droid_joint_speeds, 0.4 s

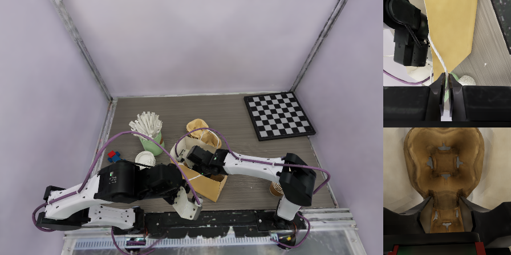R joints 61 100 69 -35 1 1, 184 26 67, 21 37 -91, 86 -50 0, 45. L joints -84 62 90 -81 -12 48, 86 103 310, 26 -55 -79, -71 44 -54, 6. Camera -138 49 940, 56 1 -83, -2 -100 -3

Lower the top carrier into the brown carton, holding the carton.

[0.00, 0.00, -0.01, 0.02, 0.00, 0.00, 0.61, 0.00, 0.00, 0.00, 0.00, 0.00, 0.00, 0.96]
